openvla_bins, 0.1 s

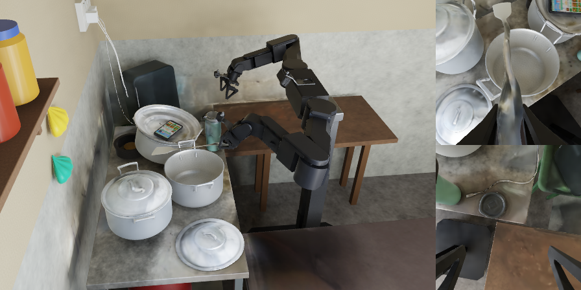R 37 -284 2290, -40 82 42, -27 -54 80, 100. L 18 -1 1652, -59 46 66, 43 -51 74, 28. Camera 1268, 0 -83 -56

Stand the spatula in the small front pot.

128 128 128 128 128 128 255 135 130 129 126 142 128 0
